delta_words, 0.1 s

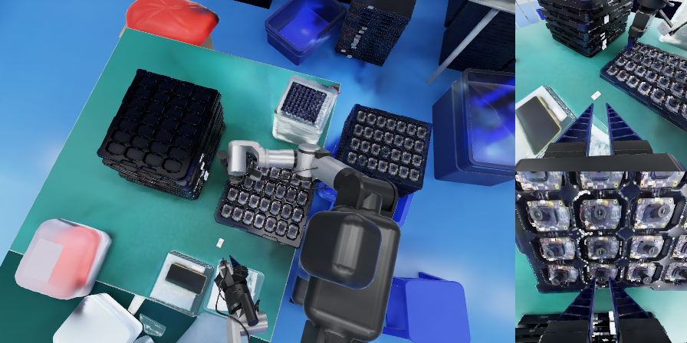R -107 1346 373, 0 100 0, -30 0 -95, 26. L -135 1245 16, -31 57 76, 93 1 38, 26. Camera 1381, -1 96 28, 100 1 0

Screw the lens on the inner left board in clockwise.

R right 1 up 30 ccw 8 open 1 L right 0
